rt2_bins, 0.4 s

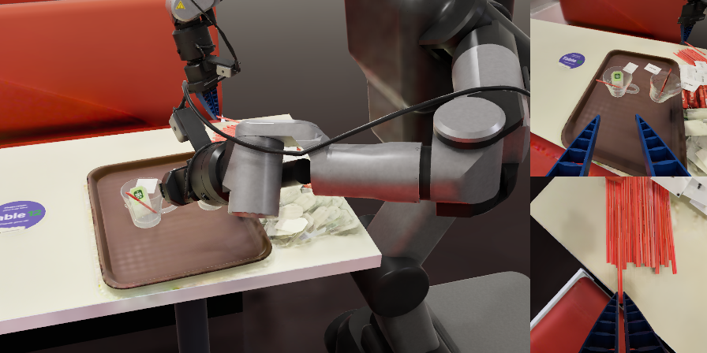R 304 -407 27, -22 22 -95, 71 71 0, 5. L 458 126 169, 30 -79 -53, -93 -36 1, 47. Camera 545 1001 739, -22 -82 -53, -97 26 0

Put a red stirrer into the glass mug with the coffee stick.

0 128 127 148 127 128 128 255 128 128 128 128 128 128 136
